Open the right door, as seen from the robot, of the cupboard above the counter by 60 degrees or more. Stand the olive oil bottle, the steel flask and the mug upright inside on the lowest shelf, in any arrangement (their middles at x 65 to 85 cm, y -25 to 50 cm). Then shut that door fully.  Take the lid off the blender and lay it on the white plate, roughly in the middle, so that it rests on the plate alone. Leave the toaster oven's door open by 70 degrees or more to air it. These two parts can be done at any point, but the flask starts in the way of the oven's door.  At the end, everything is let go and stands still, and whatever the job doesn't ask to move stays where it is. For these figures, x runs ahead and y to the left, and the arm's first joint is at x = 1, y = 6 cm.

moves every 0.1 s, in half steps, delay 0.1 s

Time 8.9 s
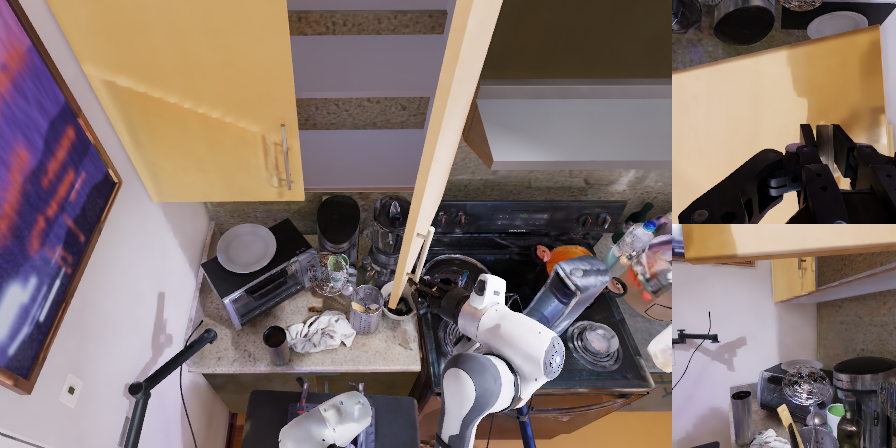C552 R546714376446548569421500438013e539767258

R592498477494478498490
R593498480495478496490
R589498485495480496490
R567498489495482496490
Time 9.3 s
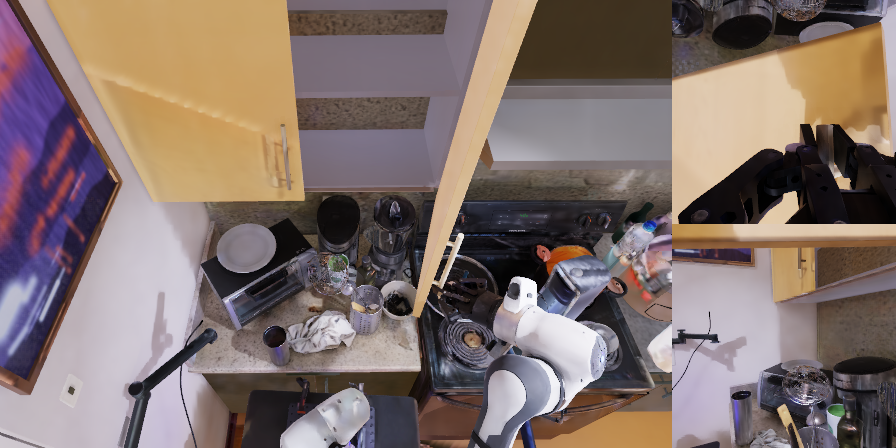C552 R561714372440548564427500431013e546765266

R560498492495484496490
R550498495495486496490
R545498495495488496490
R540498497495490496490
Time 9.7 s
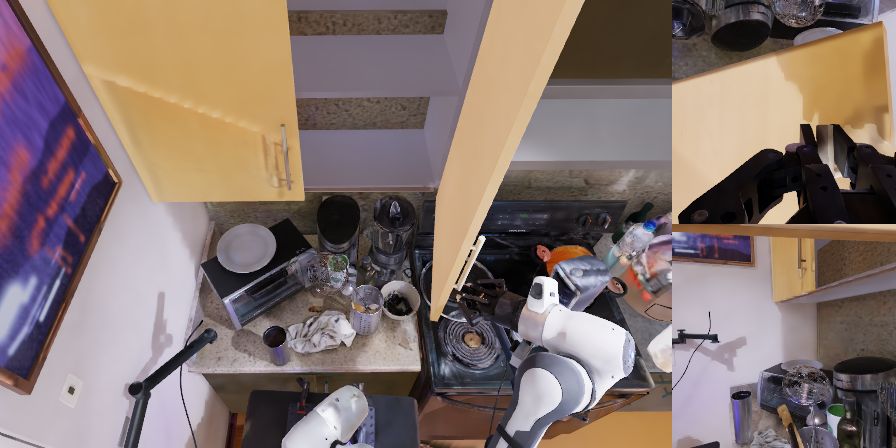C552 R568715371437548561431500428013e550764272

R534498497495490496490
R529498497495492496490
R528498496497492497490
R525498497497492497490
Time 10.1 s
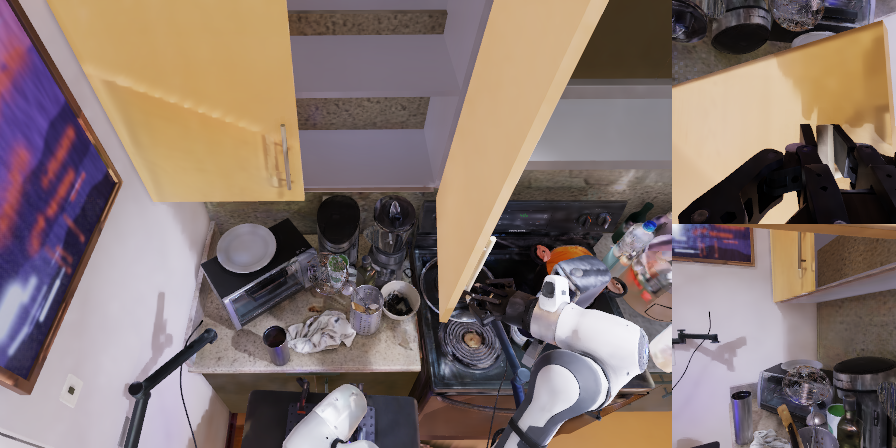C552 R572715371436549559432500427013e552762275

R523498497497492497490
R521498496497492497490
R515498495497492497490
R509498495497494497490
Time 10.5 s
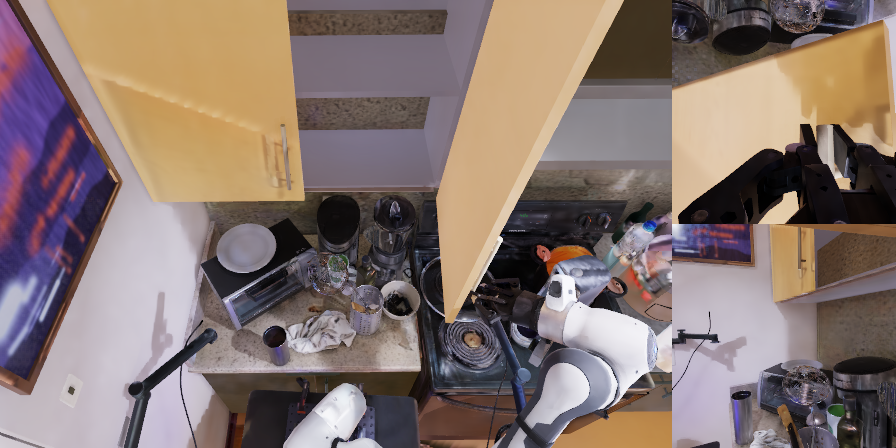C552 R575715371435549558433500426013e553762278

R504498495497494497490
R502498496497496497490
R502498496497496497490
R502498496497494497490
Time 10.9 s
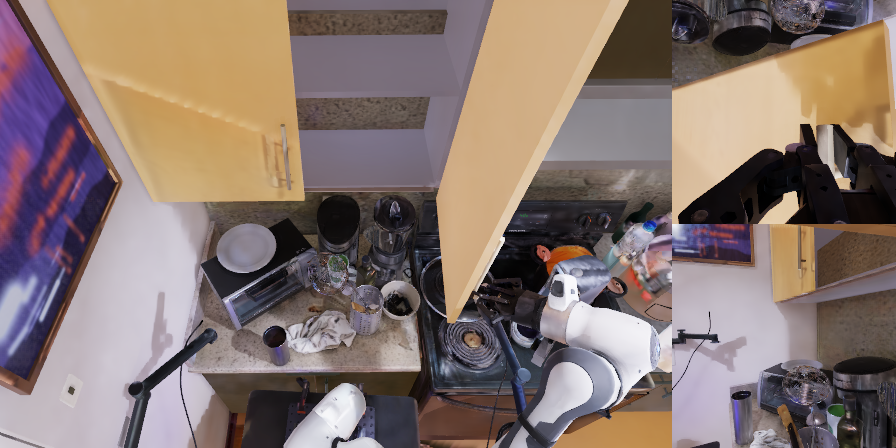C552 R575715371435549558433500426013e554761279

R502498496497494497490
R500498496497494497490
R500498496496494498490
R500498496496496498490
R500498496496496498490
R500498496496496498490
R500498496496496498490
R500498496496496498490e480464507
R500498496496496498490e460442503
R497498497497496497490e439422501
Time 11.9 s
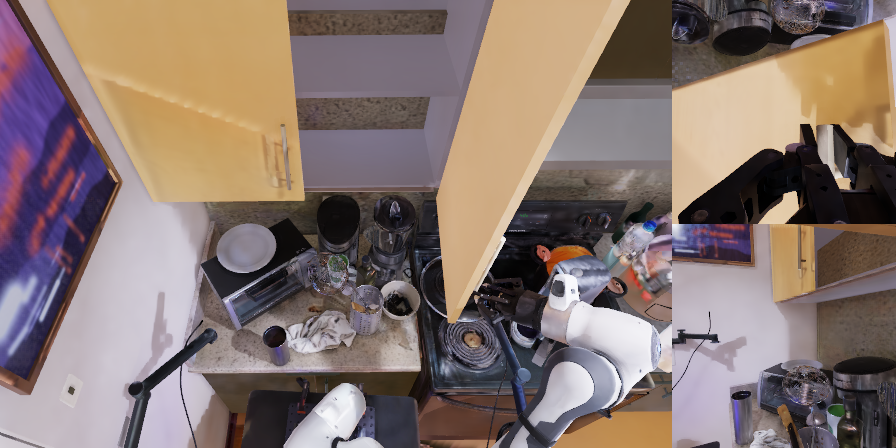C552 R576715371434548558434500425013e551758279

R497498497495496496490e425408504
R495498496495498496490e418400510
R495498496495498496490
R495498496495498496490
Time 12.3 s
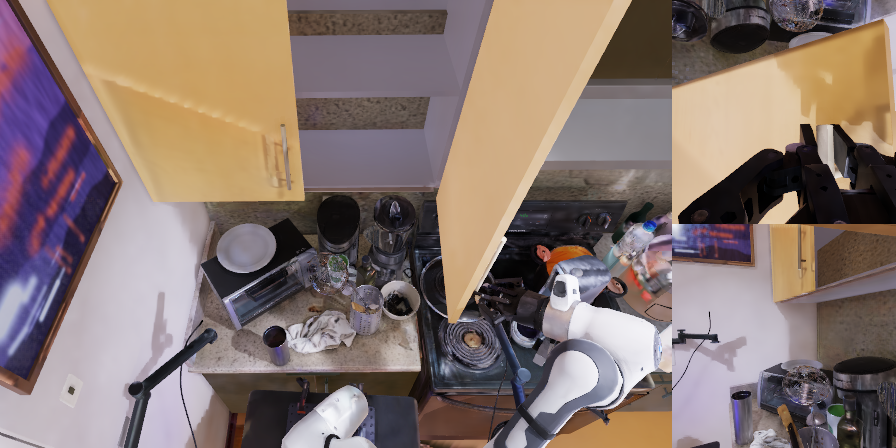C552 R576715371435549558433500425013e545751278

R495498496495496496490
R495496496497494497490
R495496496
R495496496
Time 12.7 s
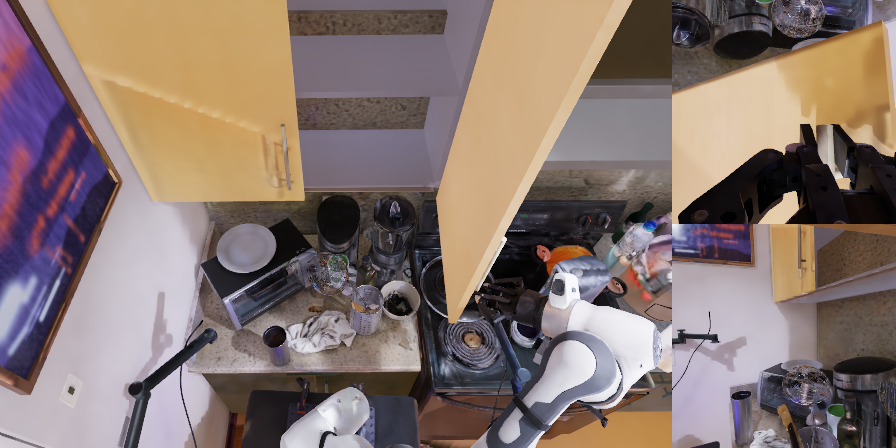C552 R576715371436551557433500426013e541747279

R493496495
R493496495
R493496497
R493496497
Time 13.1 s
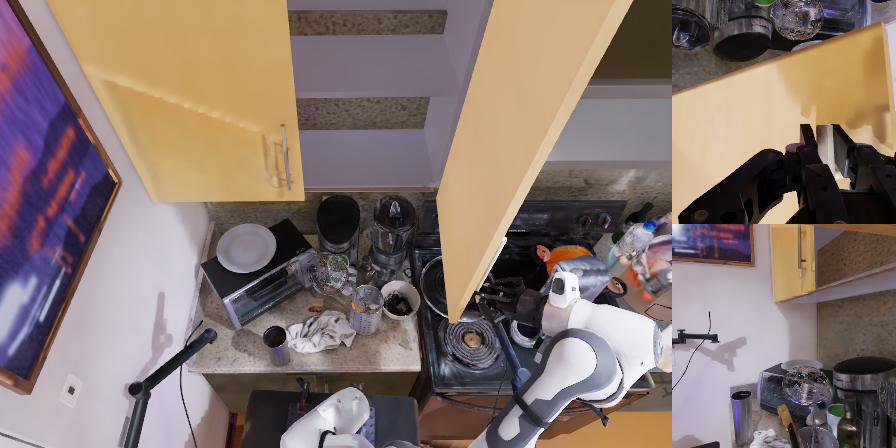C552 R576715371436552557433500425013e541746280

R493496497
R493496497
R493496497
R493496497501496503525
R493496497501496503525
R493496497501496503525
R496498505501498503516
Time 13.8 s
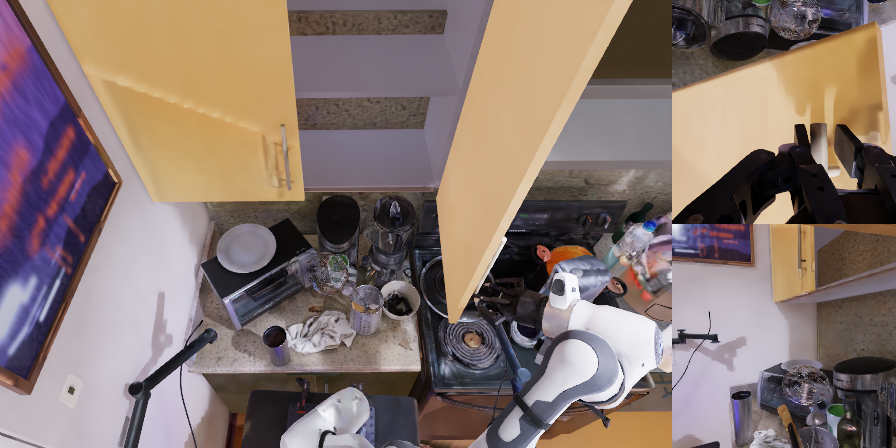C552 R575714369435551556435501424030e541746280

R499502513499500502507
R500506515
R500506515
R500506515
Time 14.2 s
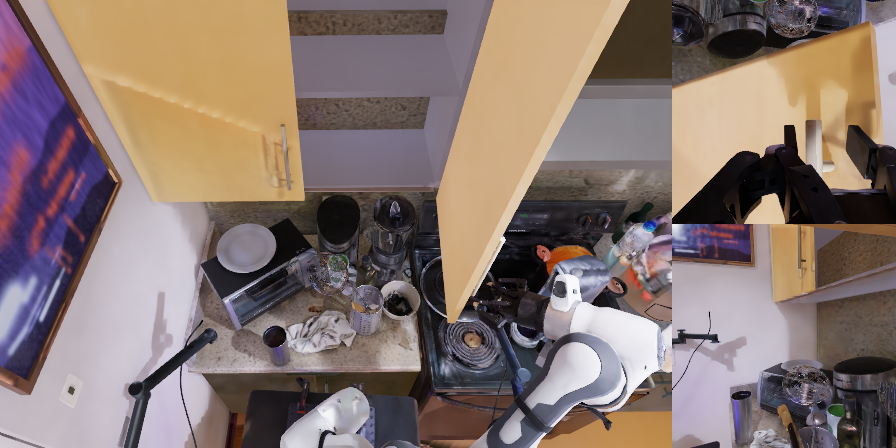C552 R575714369435551556435500424037e541746280

R499504513
R501502509
R502498505
R503498503
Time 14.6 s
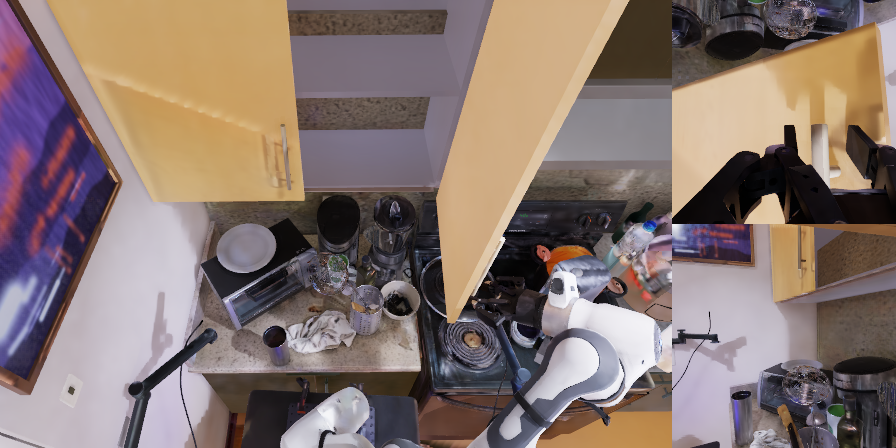C552 R575714370434551555436500424037e541746280

R517492490
R529486477
R536496454502506501500
R537506435499508502500
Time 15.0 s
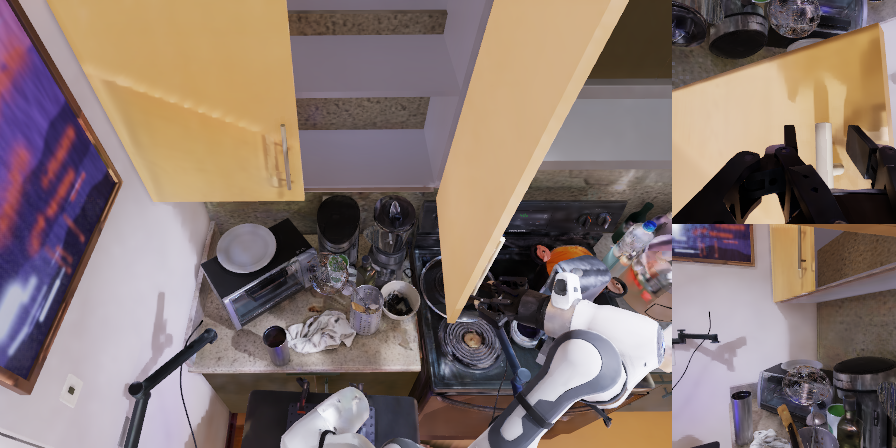C552 R578714369435550558434500425037e541746279

R517536431499510502500
R498562432498514504500
R480582438498516504500
R464594455501516503500
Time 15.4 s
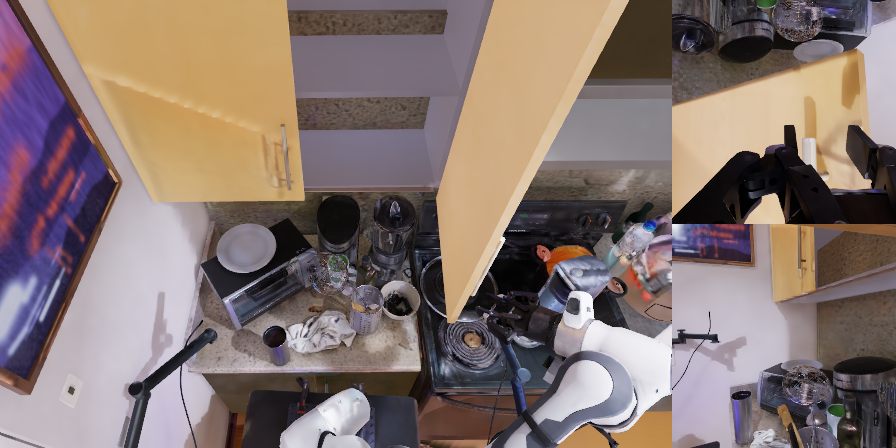C552 R581719361438549561429498430037e537748273

R454600470504514502500
R449602483504514502500
R444602499506512500521
R442602509506510500521
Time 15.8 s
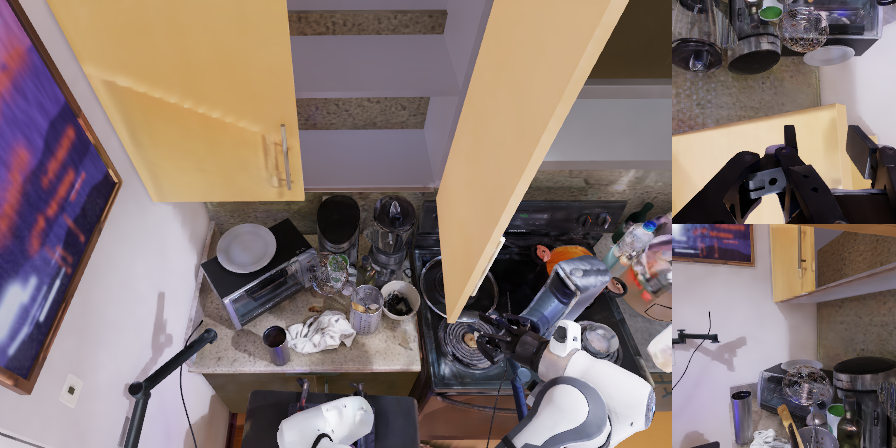C552 R578732358442547567423495436040e526752260

R442598515507510499518
R440594525505510498509
R441590532506508496500
R442586537506508496500
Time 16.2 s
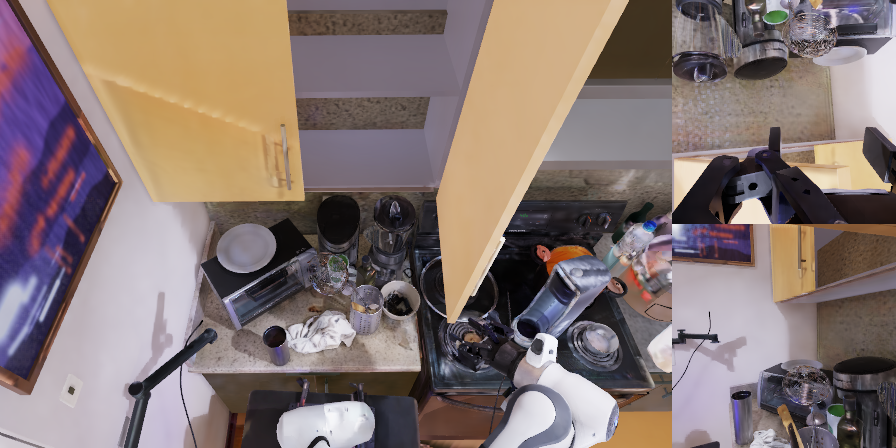C552 R572746362444543571420494441058e517757252

R443584544507506494500
R446580547507506494500
R447576550507506494500
R450572553505504493500
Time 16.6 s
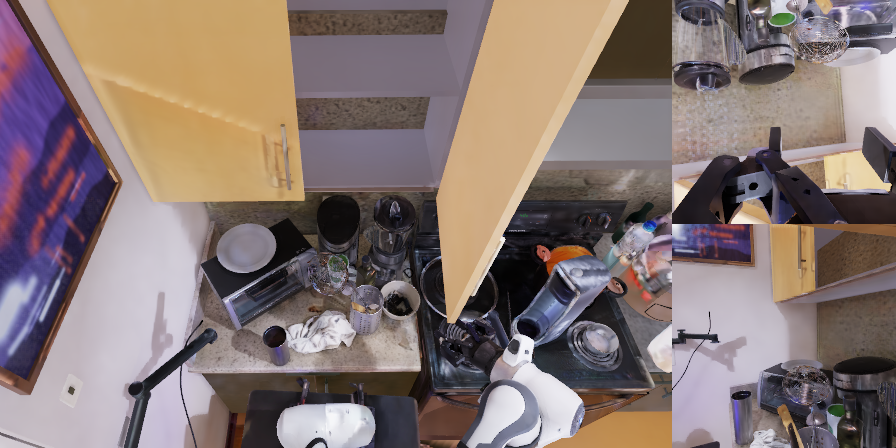C552 R566758370446540574417494444058e512760248

R453570556507504494500
R454568559507502494500
R457566562507502494500
R456562564507502494500
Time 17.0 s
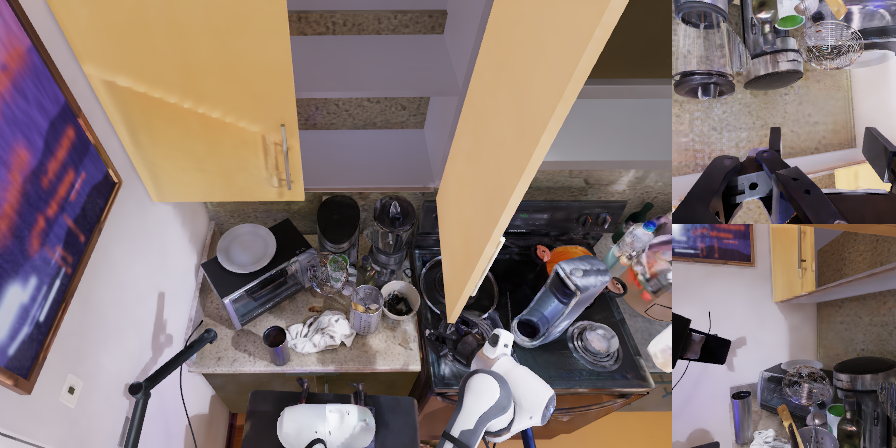C552 R562768380448539576416494446058e511762246

R456556564509500495500
R457552569509500495500
R457548573510498498500
R458544576510496498500
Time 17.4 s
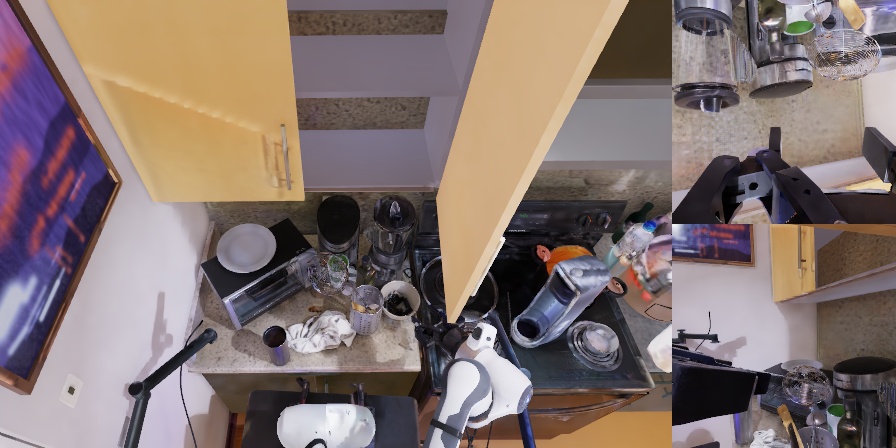C552 R557778389450538578415495448058e513762247

R457542578510496498500
R458542580510496498500
R460542581510496498500
R460544581510496498500
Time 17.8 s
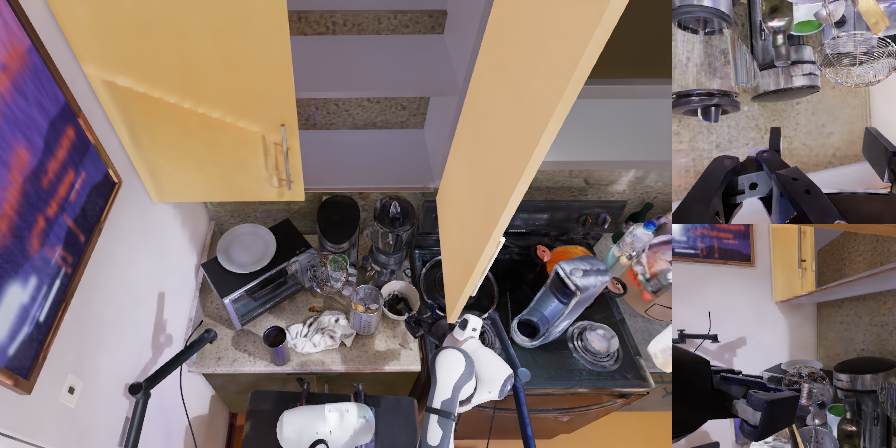C552 R552787402450535579415495448058e521763249

R462544582510494498500
R462544582508494497500
R461544584510492498500
R461544584510492498500
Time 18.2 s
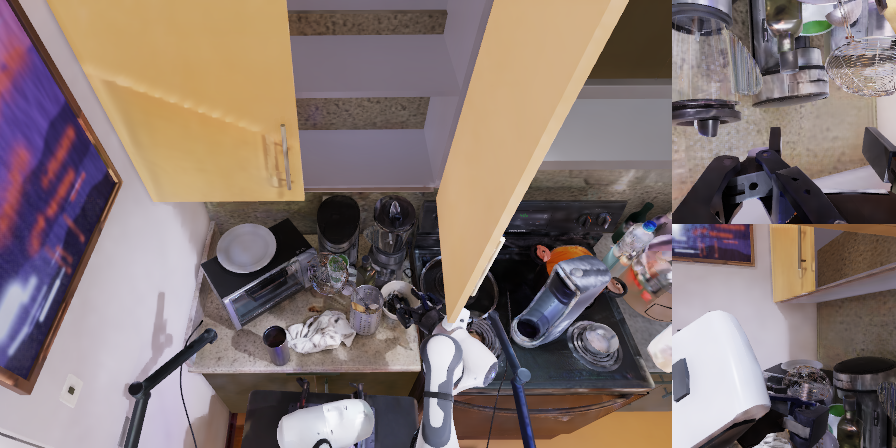C552 R549794412449532580415495447058e529763254

R459542583510492498500
R459542583510490498500
R459540583510490498500
R462538582512488498500
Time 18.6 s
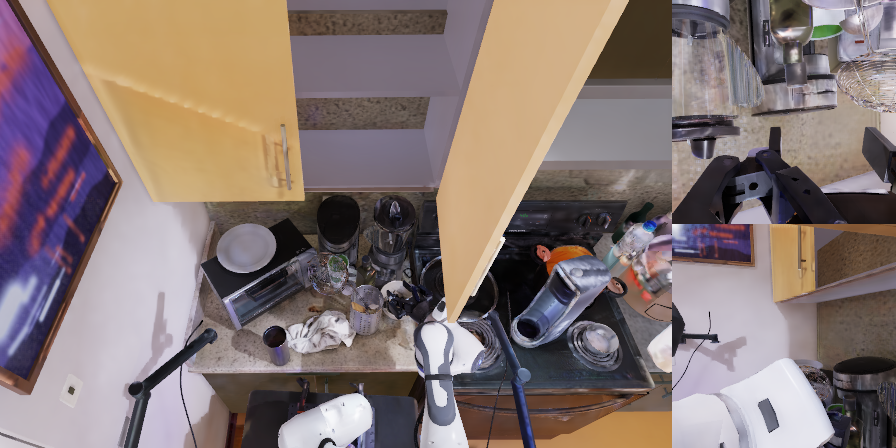C552 R544802424447530579416496445058e541764262

R463536584513486501500
R467534586513484501500
R469528587514482502500
R476510568514486502500
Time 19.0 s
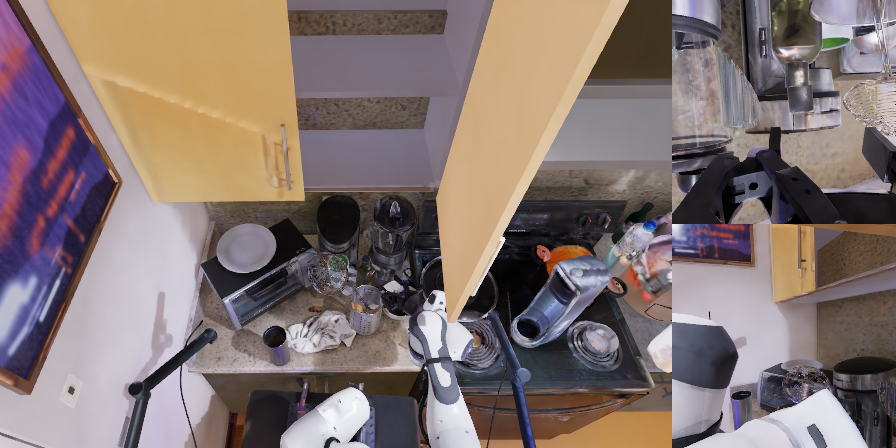C552 R539812434442528577419496441058e552766272

R477502560516482502500
R481498553516482504500
R481498546516480504500
R478496543516478504500
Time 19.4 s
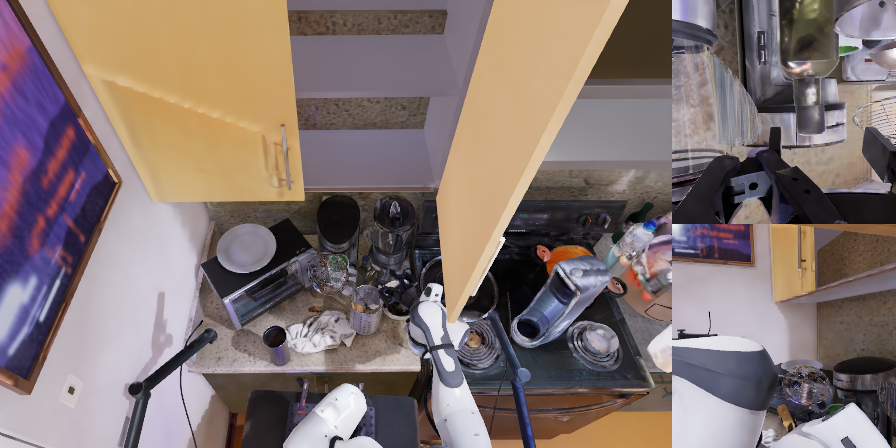C552 R537817442438525574423497436058e560770282

R478492537516478504500
R481488531514480503500
R481486525514484503500
R481486520514482503500
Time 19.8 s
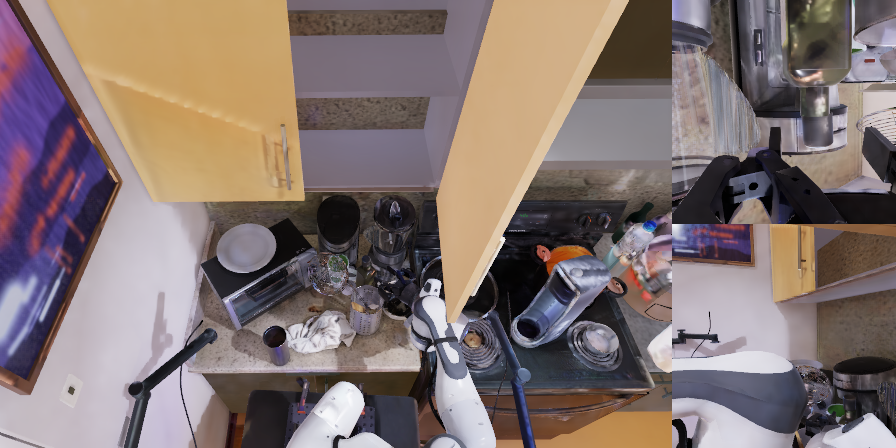C552 R537818446434522572426497433058e563773286

R480486518514478503500
R479488519514474503500
R481488520514474503500
R483488519512478503500
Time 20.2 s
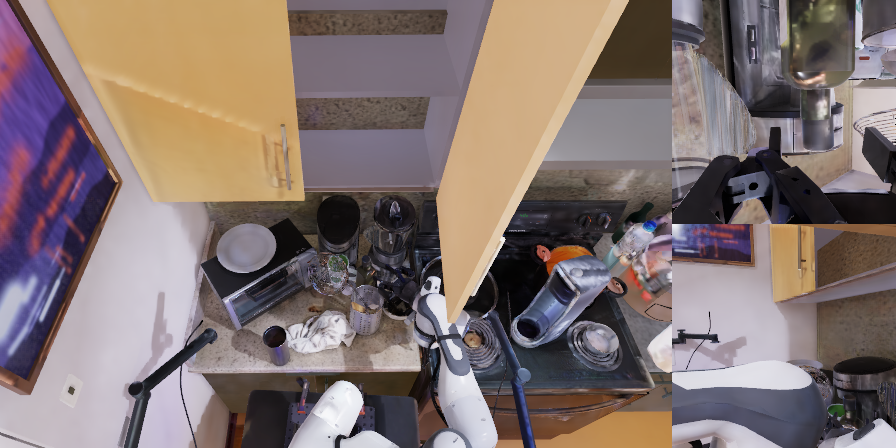C552 R535819447429519567431497428058e565776290

R484486513511484500500
R486484507509488499500
R486484503509488499500
R485484500509488499500
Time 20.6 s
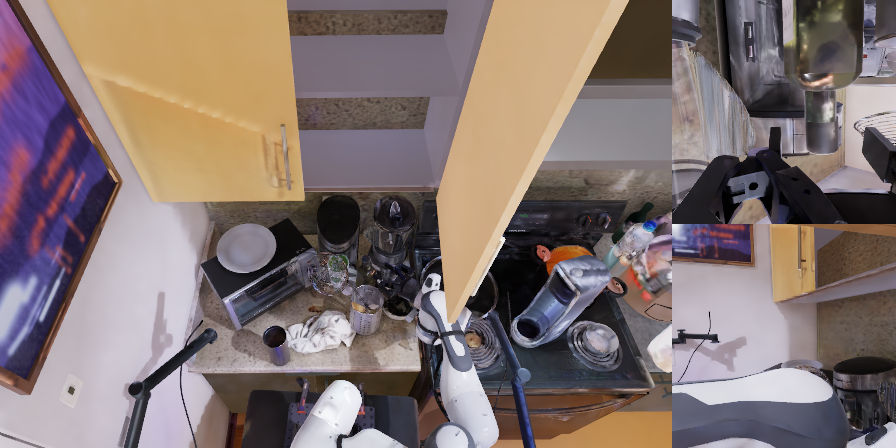C552 R535819449427518566433497426058e567778292

R485484500509490499500
R488486504507492499500
R491488505504494500500
R494490504
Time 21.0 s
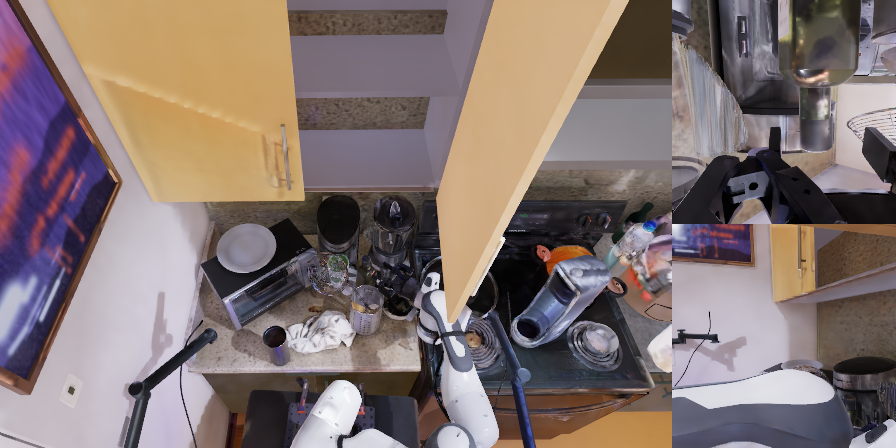C552 R534818449424516563436499423058e568779293

R498492504
R500494500
hold
hold
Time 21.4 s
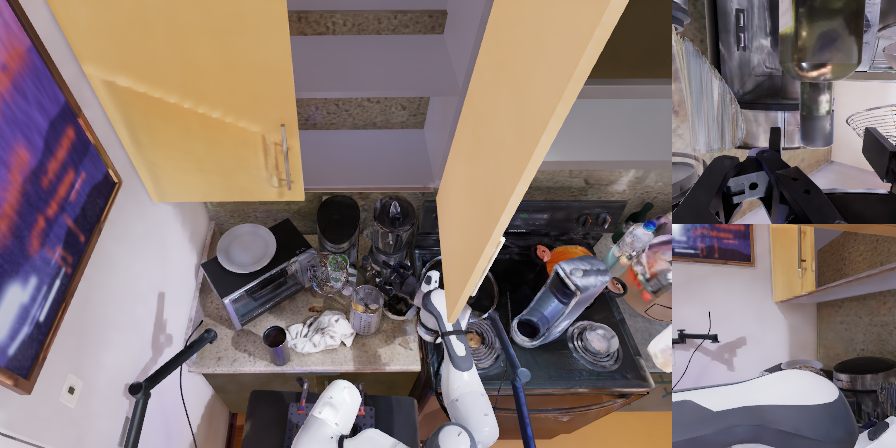C552 R534817449423515563437500423058e568780294

hold
R502502496
R502502496
R502502496
R502502496
R502502496
R500502496
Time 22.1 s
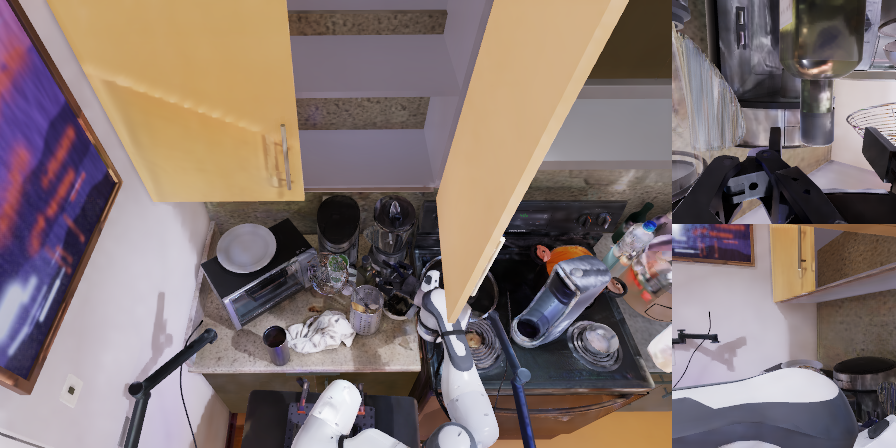C552 R534817449424515563437500423058e568780294

R499502497
R499502497
R497502497
R497502497
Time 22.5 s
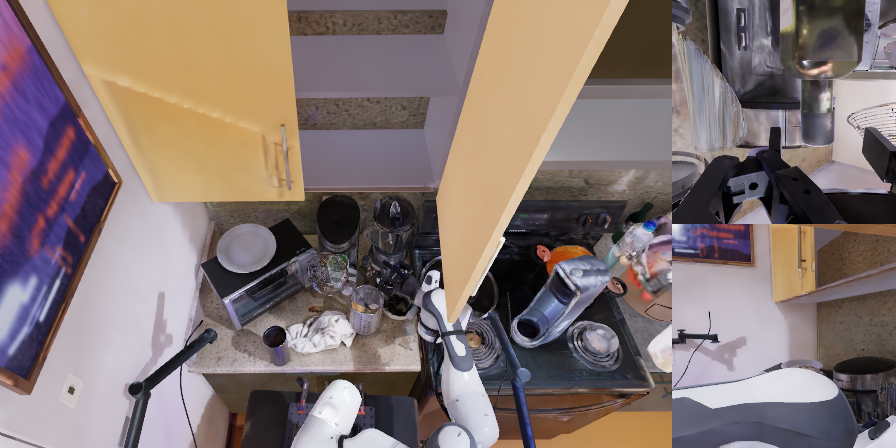C552 R534817449424516563436499423058e568780293

hold
hold
hold
hold
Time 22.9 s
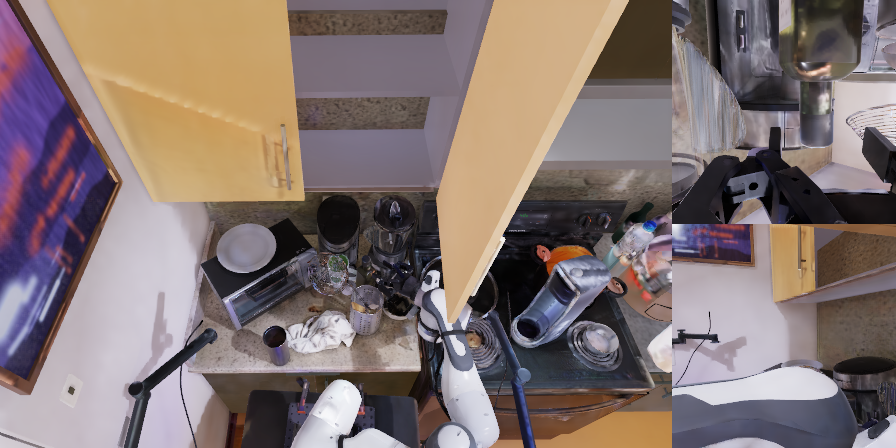C552 R534817449424516562437499423058e568779293

hold
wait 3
R479514519504496502500
R460528535505492504500
R453532541505490504500
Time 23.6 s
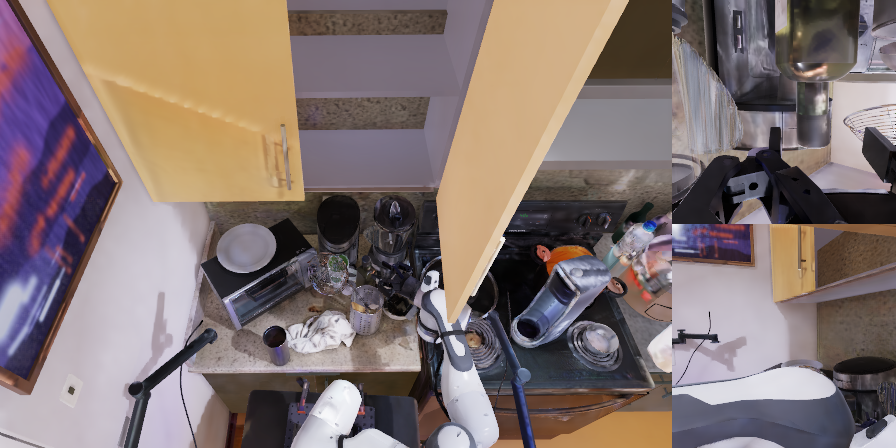C552 R532818449423516561438499422058e568780295

R440536555507490505500
R438536567507494505500
R455528562507498503500
R475520550507500503500
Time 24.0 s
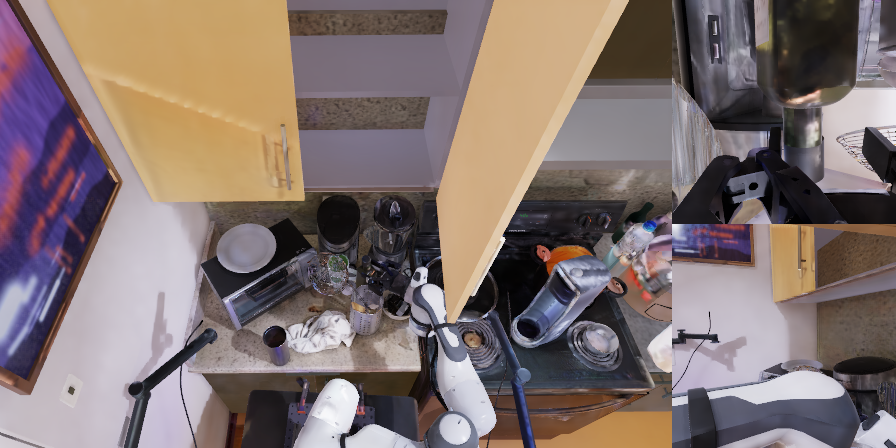C552 R522822454419516557442498418058e570782301

R496512535507502503500
R509510525507504503500
R513508521507504503500
R509510519506504502500
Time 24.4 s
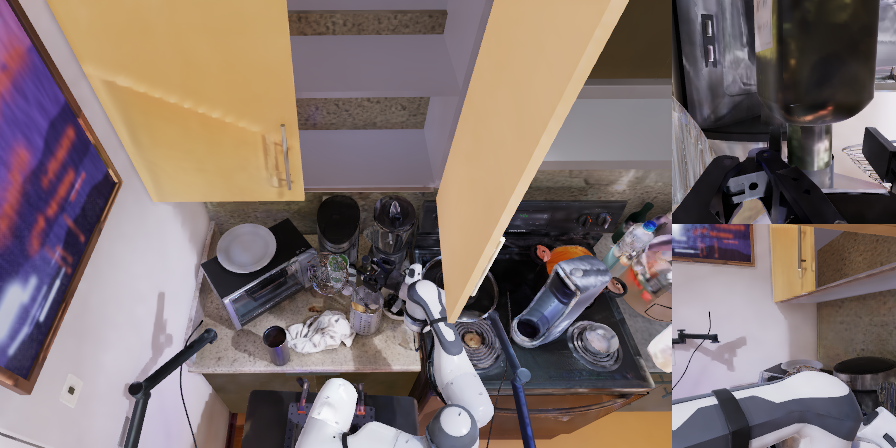C552 R520823456419515557442498418058e571784304

R508508518506502502500
R506508518506502502460
R502506516504502502460
R499504513502500501460
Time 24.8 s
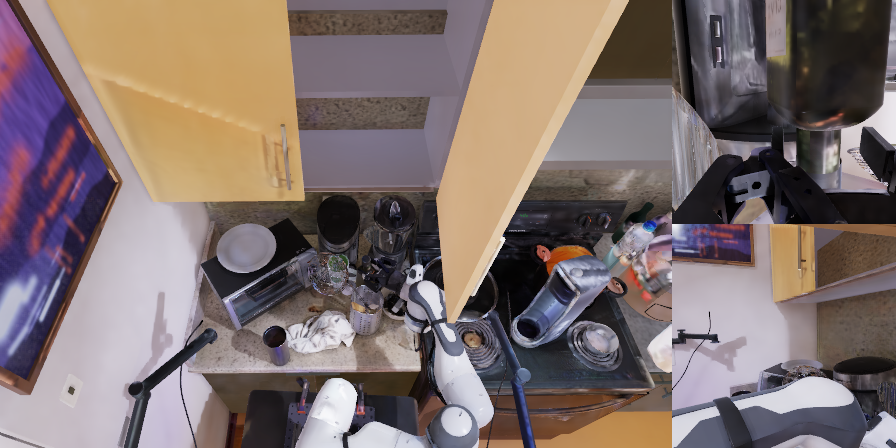C552 R521824458420512558441499419041e572785305

R498500506500500500460
R499500502501500498464
R502500496499500497471
R502500496499500497471
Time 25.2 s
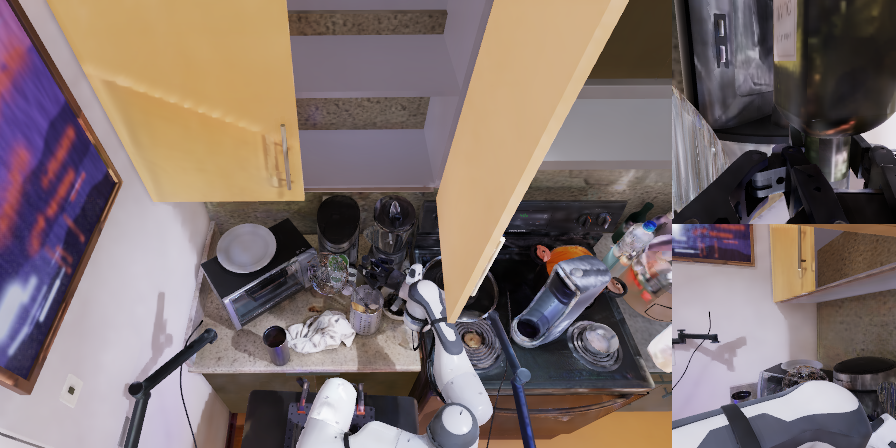C552 R521824459419512558442500419029e572787306

R502500496499500497471
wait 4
R506486496
R509472495
R511454494
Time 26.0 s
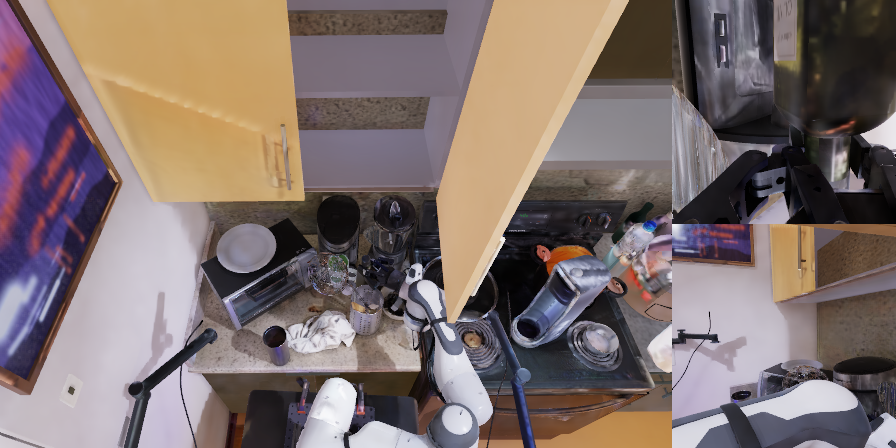C552 R521824459420513558441501419029e572786306

R511436494
R509420495498502504490
R502410494500504504490
R499404493500506506490
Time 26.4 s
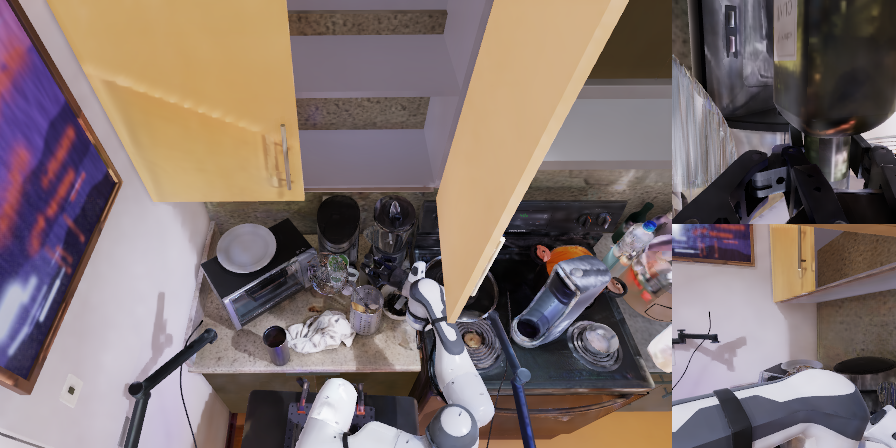C552 R524817459421515560440502420029e571783304

R497402492499506508490
R496402494499510508490
R498400495499514508490
R501404498499518508490
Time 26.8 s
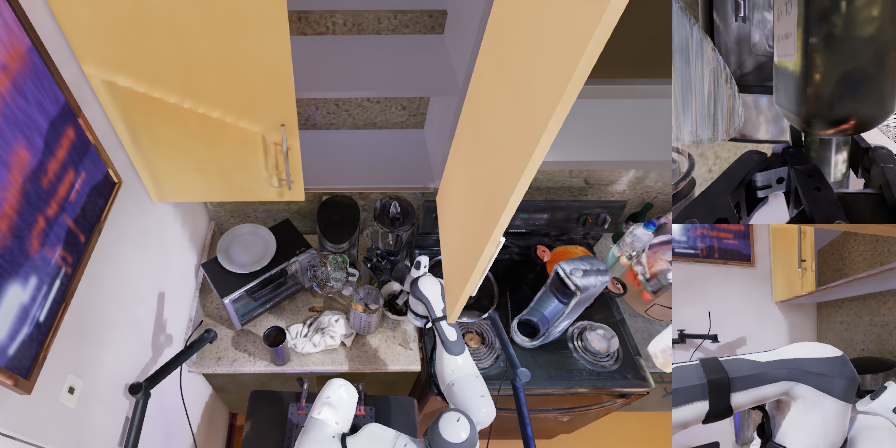C552 R526807459424515564436503423029e569779301

R502406496500520511490
R503416497500522511490
R505424498500522511490
R509430499501524509490
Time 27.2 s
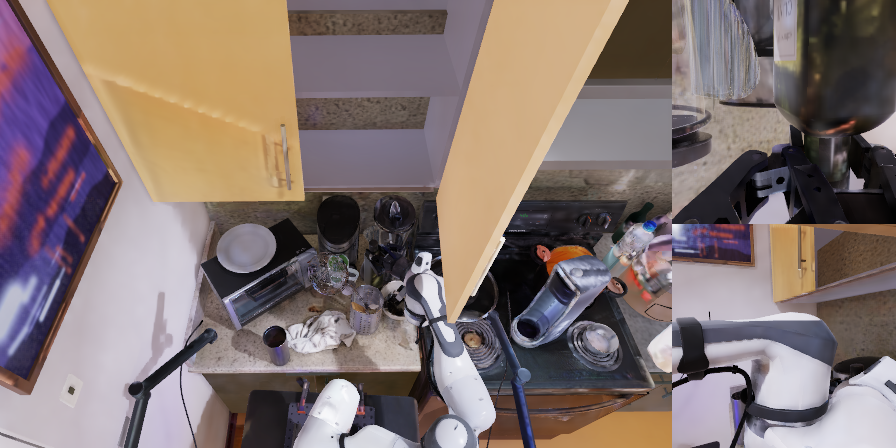C552 R527799460431515571429503430029e568776298

R511434500501526509490
R513432501501530509490
R513430499500530511490
R513426499501532509490
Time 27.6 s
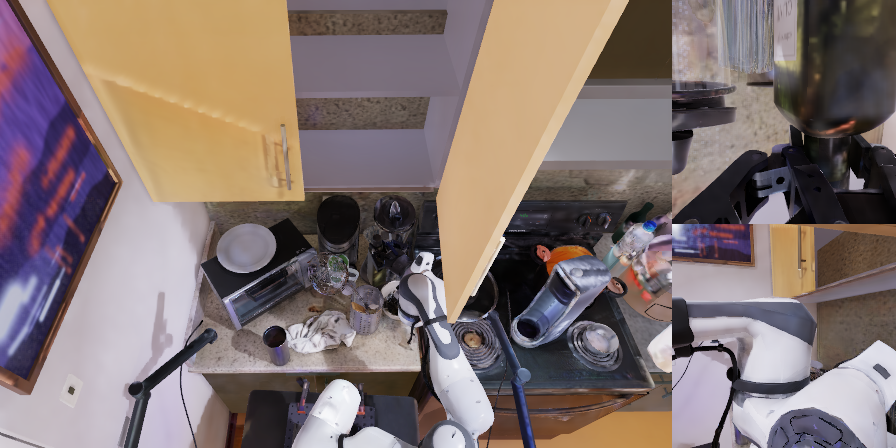C552 R531793462442514580420503441029e567773296

R514424497499534508490
R517418496499536508490
R516414493499536508490
R516410492499536508490
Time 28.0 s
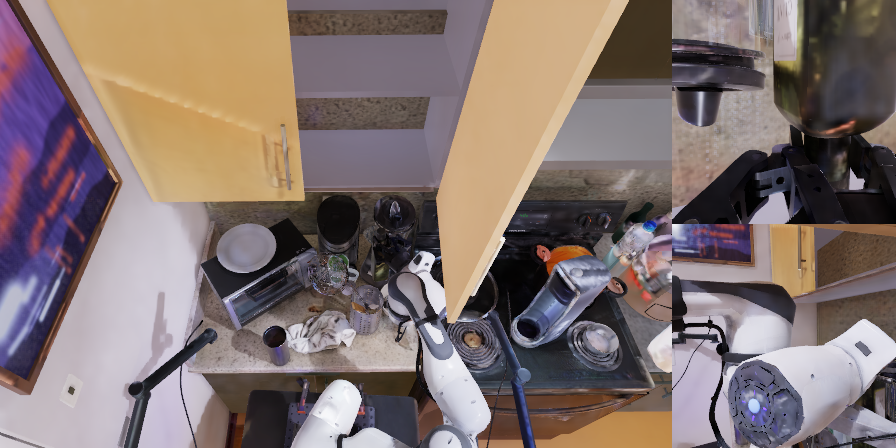C552 R534784463457513589410503456029e565770294

R515408489500536506490
R517402485500534506490
R516398483500534506490
R515398480498532506490
